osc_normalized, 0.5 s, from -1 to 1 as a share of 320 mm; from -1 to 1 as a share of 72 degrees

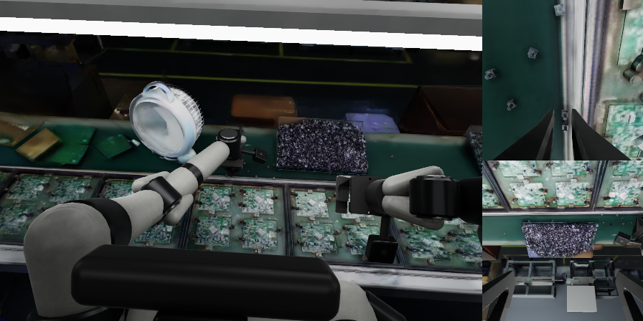R 280 -254 336, 57 -2 -82, 2 100 -1, 89. L 572 30 33, 0 -1 -100, -100 2 0, 15. Camera -74 -25 826, 66 3 -75, 6 -100 1

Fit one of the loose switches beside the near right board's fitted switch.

[0.000, 0.000, 0.000, 0.000, 0.000, 0.000, -0.99, -0.003, 0.004, -0.016, 0.000, 0.000, 0.000, 0.66]
